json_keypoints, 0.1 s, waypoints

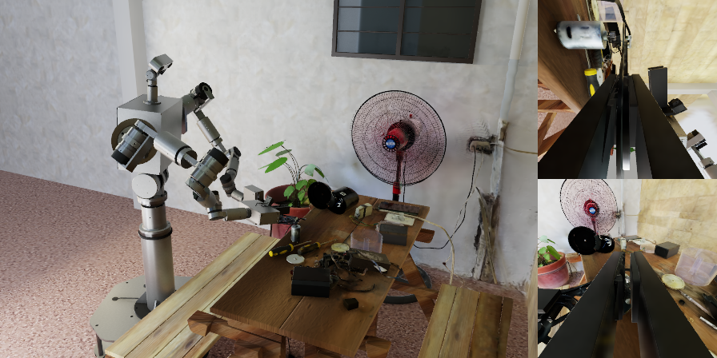R 495 -194 154, 74 65 -17, 66 -75 2, 5. L 434 -114 95, 67 -74 0, 0 0 100, 7. Camera 617 -1835 875, -10 93 -34, 99 11 0
{"right": {"points": [406.3, -272.4, 173.7, 486.7, -184.8, 153.4, 503.4, -203.5, 154.0]}, "left": {"points": [353.7, -25.1, 94.5, 434.5, -113.8, 107.8, 434.5, -113.9, 81.3]}}

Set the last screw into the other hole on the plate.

{"right": {"points": [399.5, -247.1, 151.5, 480.6, -160.2, 131.5, 495.8, -177.3, 131.9]}, "left": {"points": [355.2, -24.0, 94.7, 435.3, -113.4, 104.8, 435.3, -113.3, 84.4]}}
